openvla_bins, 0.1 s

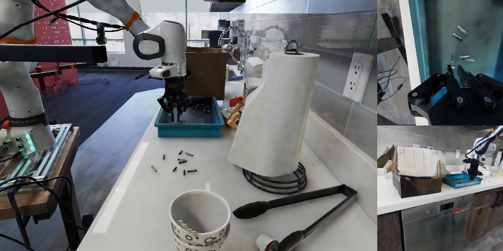R -51 -27 909, 0 92 39, 100 3 -6, 18. Camera 380, 0 -92 -39

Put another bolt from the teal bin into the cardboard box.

129 131 131 128 128 128 47
